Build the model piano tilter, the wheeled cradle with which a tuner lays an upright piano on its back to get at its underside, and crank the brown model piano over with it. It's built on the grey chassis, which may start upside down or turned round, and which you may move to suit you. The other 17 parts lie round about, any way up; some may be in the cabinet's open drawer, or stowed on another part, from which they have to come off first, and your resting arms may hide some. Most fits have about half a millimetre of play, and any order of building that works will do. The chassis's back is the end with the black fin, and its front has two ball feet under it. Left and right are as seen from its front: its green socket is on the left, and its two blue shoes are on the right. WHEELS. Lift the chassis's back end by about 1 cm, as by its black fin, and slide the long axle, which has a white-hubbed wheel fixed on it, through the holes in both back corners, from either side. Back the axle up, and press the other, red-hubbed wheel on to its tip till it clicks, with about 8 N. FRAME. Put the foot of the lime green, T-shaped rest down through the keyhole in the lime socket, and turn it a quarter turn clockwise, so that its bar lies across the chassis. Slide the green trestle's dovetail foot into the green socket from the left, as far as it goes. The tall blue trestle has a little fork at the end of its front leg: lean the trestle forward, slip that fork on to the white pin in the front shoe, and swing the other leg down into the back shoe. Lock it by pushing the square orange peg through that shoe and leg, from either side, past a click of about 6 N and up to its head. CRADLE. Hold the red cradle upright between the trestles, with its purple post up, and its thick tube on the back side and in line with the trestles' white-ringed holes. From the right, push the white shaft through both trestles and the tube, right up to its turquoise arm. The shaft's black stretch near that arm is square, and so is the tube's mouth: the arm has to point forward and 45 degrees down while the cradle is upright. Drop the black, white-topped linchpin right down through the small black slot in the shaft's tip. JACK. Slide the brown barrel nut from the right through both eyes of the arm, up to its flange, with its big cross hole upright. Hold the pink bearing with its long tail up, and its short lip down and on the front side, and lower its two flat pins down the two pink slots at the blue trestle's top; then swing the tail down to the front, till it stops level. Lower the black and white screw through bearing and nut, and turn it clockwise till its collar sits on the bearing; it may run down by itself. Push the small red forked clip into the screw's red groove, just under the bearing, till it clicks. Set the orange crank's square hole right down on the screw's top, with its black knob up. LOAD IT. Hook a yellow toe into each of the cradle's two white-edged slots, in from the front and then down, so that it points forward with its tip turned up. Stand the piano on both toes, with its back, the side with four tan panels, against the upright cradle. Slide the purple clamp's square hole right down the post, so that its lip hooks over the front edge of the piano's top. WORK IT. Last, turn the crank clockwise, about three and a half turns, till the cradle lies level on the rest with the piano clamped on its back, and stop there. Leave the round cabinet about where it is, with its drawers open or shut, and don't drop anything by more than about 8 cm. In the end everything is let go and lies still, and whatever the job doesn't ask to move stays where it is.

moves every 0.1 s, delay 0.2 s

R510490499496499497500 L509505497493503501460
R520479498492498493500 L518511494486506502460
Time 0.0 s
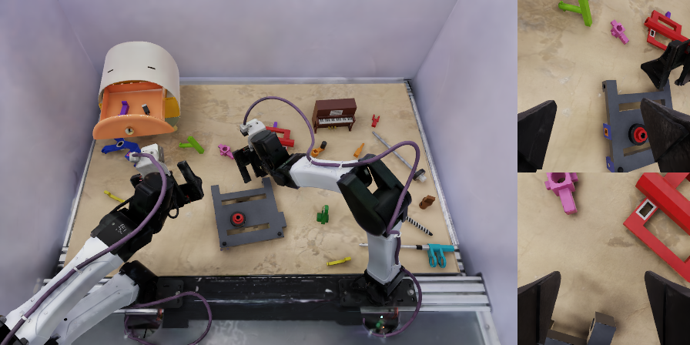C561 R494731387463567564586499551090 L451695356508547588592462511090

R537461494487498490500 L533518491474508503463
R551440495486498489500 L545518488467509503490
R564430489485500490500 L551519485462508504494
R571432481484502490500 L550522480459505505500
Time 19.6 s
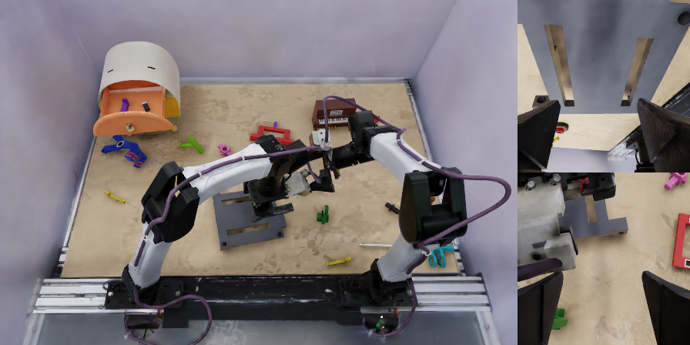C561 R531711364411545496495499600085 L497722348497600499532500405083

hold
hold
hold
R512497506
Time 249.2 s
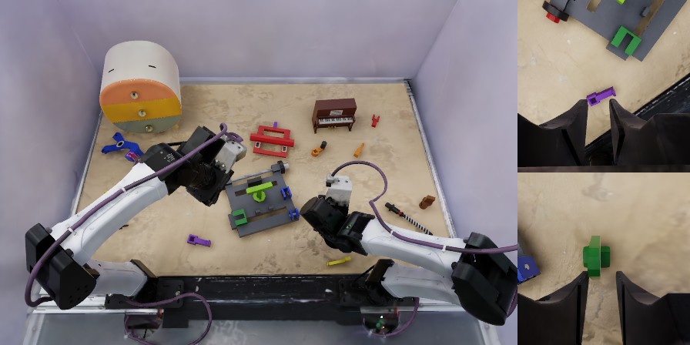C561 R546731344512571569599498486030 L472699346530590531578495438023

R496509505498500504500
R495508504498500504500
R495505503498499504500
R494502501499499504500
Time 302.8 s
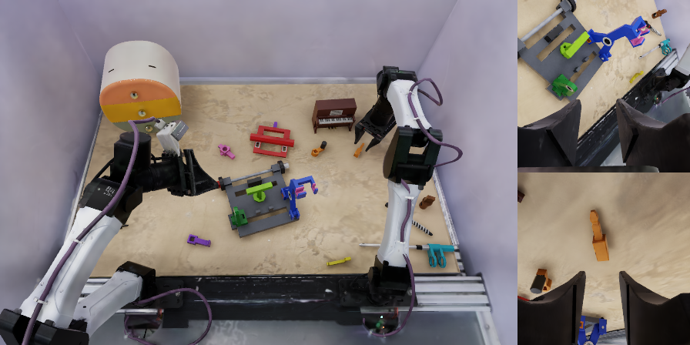C561 R580729406497600497573500432036 L473679347575547547565434463038

R496516499495494500500
R497516499495494500500
R498522498494493500500
R500527494491493500500
R501528494491493500500
R501527495491493499500
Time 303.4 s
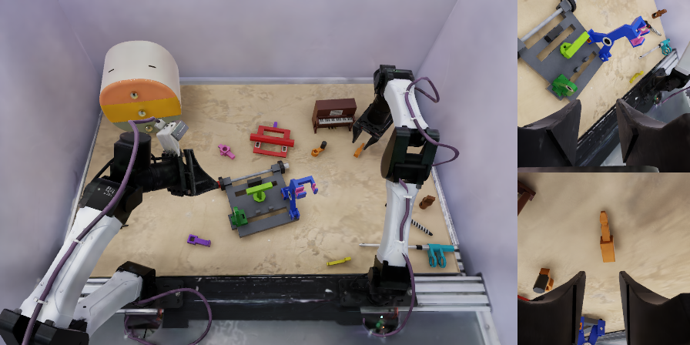C561 R578731407497600497576500435036 L473679347575547547565434463038

R501524493492494499500
R501521493492494499500
R501521493492494499500
R502522494492494499500
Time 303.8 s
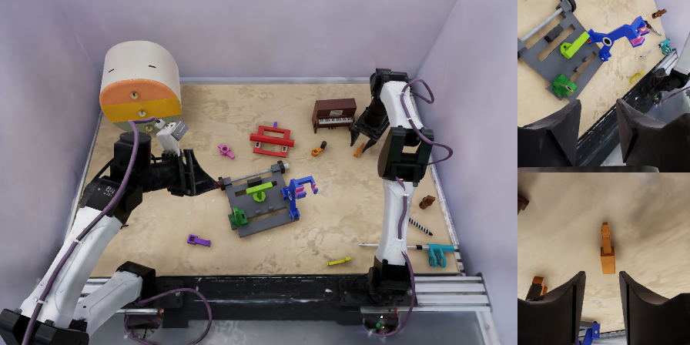C561 R578734407497600493579499439036 L473679347575547547565434463038

R502521493492495499500
R502518491493496499500
R503515492494497499500
R503513493495498499500
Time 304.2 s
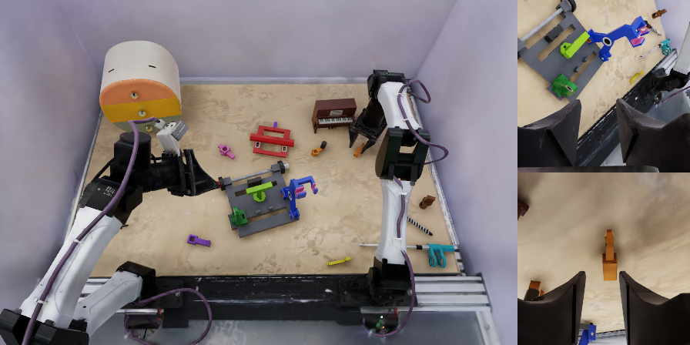C561 R578737407497600491581498442036 L473679347575547547565434463038

R503513493495498499500
R503513493495499499500
R503513493495499499500
R502511493495499500500
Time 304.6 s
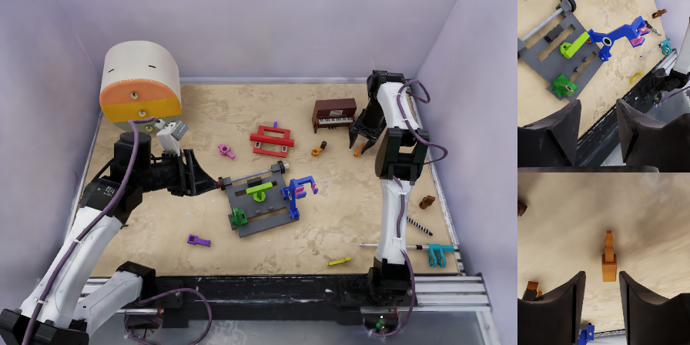C561 R578737407497600491582497443036 L473679347575547547565434463038

R501507495496499500500
R501502497
R501497500
R501497501
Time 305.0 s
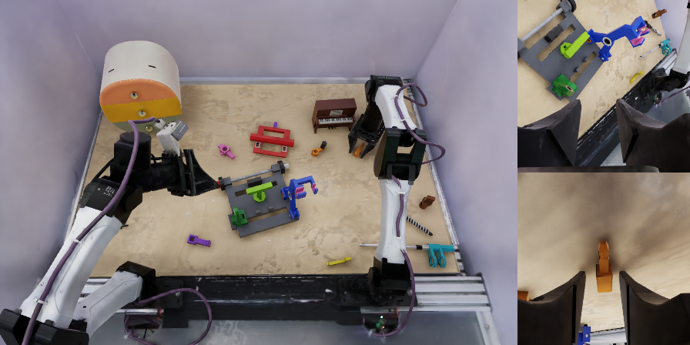C561 R578741405498599486583494444036 L473679347575547547565434463038

R501498502
R500498502
R500498502
R500499502
hold
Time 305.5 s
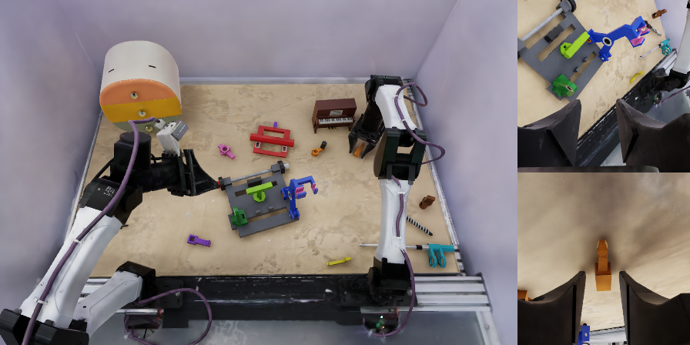C561 R578740405498599485583494444036 L473679347575547547565434463038

hold
hold
hold
hold
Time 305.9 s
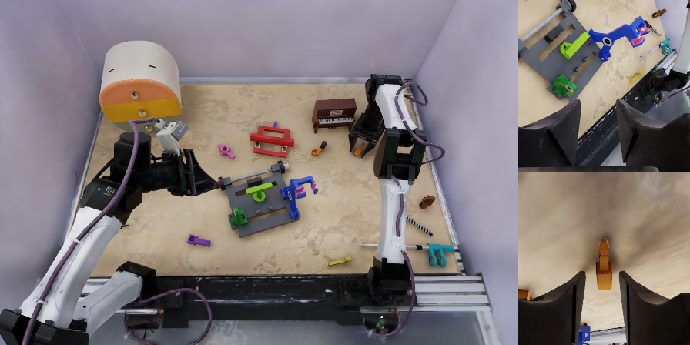C561 R578740405498599486583494444036 L473679347575547547565434463038

R500500500500501500464
R500500500500501500464
R500500500500501500476
R500501500500501500487
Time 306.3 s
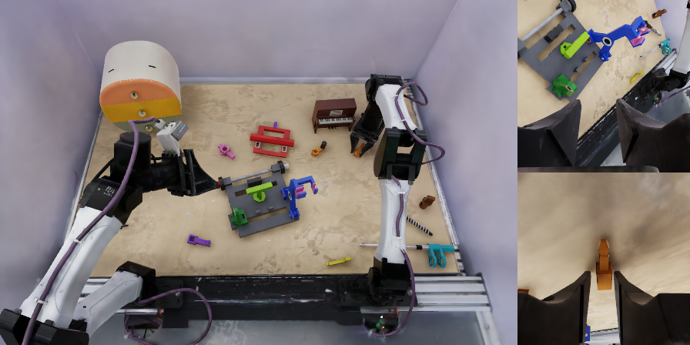C561 R578740405498599486583494444020 L473679347575547547565434463038

R500501500500500500487
R500501500500500500487
R500494498
R500488496
R499472492501498501490
R498456487502496502490
R495439485508483506490
R492424484514470510490
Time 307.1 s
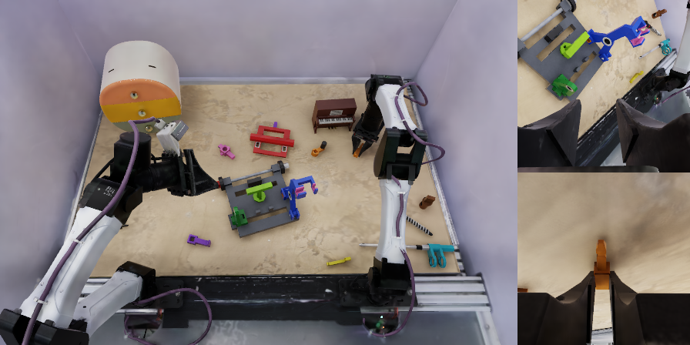C561 R578740404498599485583493445014 L473679347575547547565434463038

R488428485517459512490
R486441488518452511490
R484468488515448508490
R481488489512446505490
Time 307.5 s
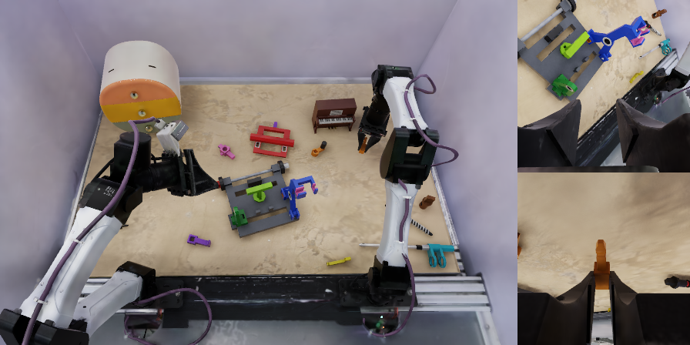C561 R578723398495600492594502465014 L473679347575547547565434463038

R479500491510444502490
R480502494511444501490
R482502496513444500490
R484502497513444500490
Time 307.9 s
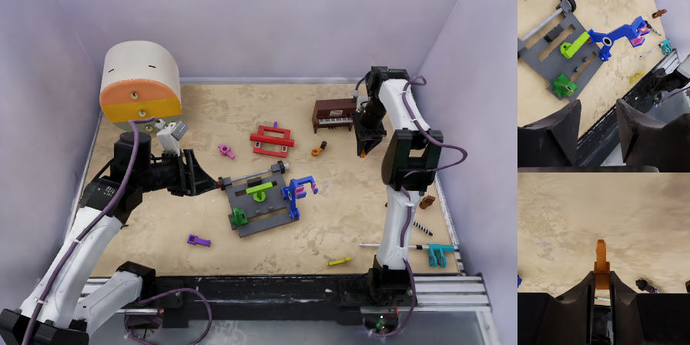C561 R573722389493599492598508518014 L473679347575547547565434463038

R485504499513445499490
R485506501512445498490
R485510500511445497490
R485512499510445497490
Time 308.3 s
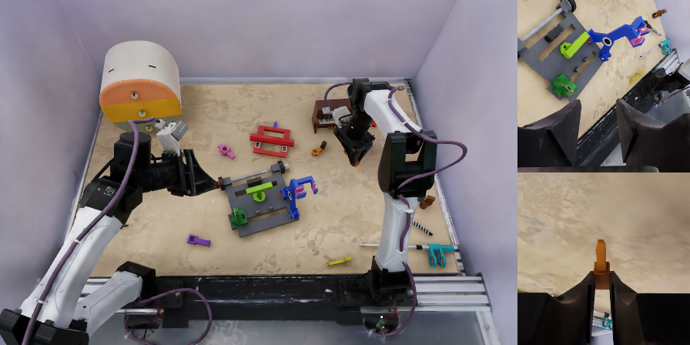C561 R570727384495600493580508559015 L473679347575547547565434463038

R486510501510449497490
R487507503509453498490
R489503506509461499490
R491500507508467499490
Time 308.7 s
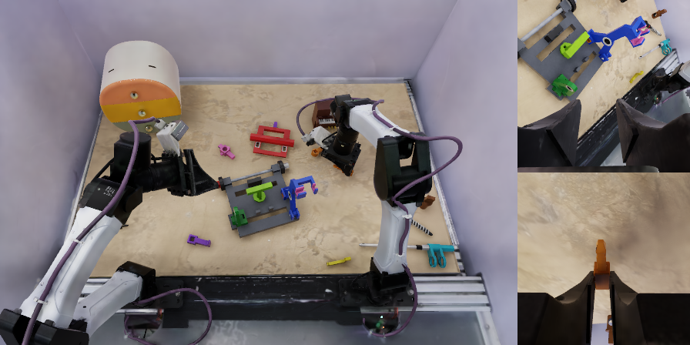C561 R568734379501600493543506590015 L473679347575547547565434463038

R493497507508475500490
R493494506507481500490
R494492506506487501490
R494490506506491501490
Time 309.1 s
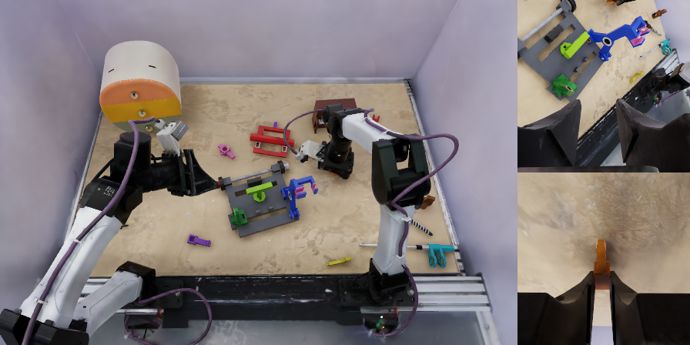C561 R567738378504600495516504599014 L473679347575547547565434463038

R495489505505494502490
R496489503505496502490
R496489502504497502490
R496489502504497502490
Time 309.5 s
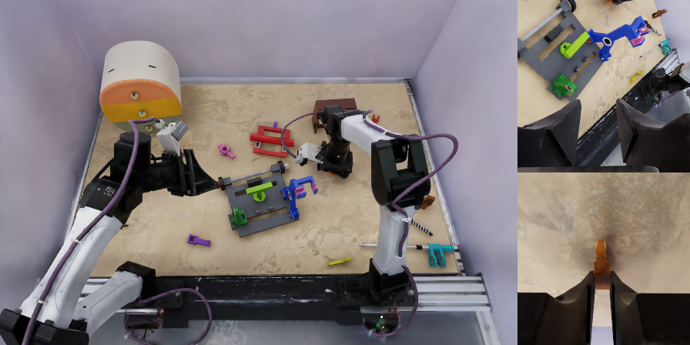C561 R567738379505600497509502600015 L473679347575547547565434463038

R496490502504497502490
R496494501503498501490
R498499500
R499503500
